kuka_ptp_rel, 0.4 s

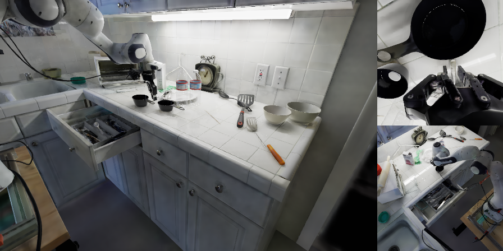R joints 7 43 2 -83 -8 134 36, 750 104 241, 14 -6 -99, 35 94 0, 25. Camera 127 -760 605, 65 60 -46, 69 -73 1

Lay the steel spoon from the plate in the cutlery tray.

PTP_REL {A1 0.13, A2 0.88, A3 -0.10, A4 0.68, A5 -0.04, A6 -0.36, A7 -0.09}
GRIP(26.1)
